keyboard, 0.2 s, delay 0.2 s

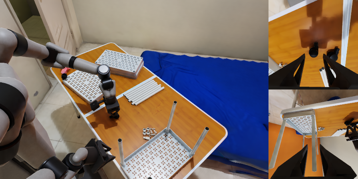R -93 662 276, 60 72 35, -50 -1 86, 36. L -122 795 578, 2 100 -5, -37 5 93, 54. Camera 860, 0 73 69, 100 0 0

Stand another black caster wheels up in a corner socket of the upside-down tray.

L> d10 f13 w4 x5
